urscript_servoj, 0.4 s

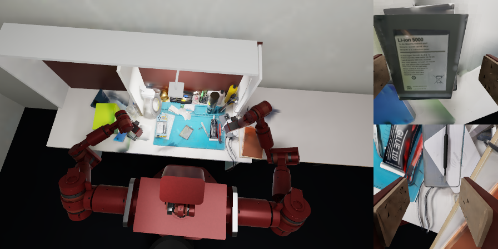R joints 152 -74 -118 -88 46 127 12, 425 -255 160, 13 6 -99, 43 -90 0, 40. L joints 42 65 -31 -95 -53 100 -23, 388 340 42, 0 -2 -100, -53 -84 1, 74. Camera 35 -10 1263, 33 2 -94, 9 -100 1
servoj([2.6553, -1.2924, -2.0629, -1.5399, 0.7994, 2.2135, 0.2086]) # right
rq_move(117) # right
servoj([0.7416, 1.1297, -0.5393, -1.6602, -0.9295, 1.7416, -0.4042]) # left
rq_move(0) # left

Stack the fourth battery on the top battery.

servoj([2.6516, -1.2905, -2.0658, -1.5379, 0.7995, 2.2089, 0.2040]) # right
servoj([0.7733, 1.1057, -0.5628, -1.6656, -0.9090, 1.7437, -0.3750]) # left
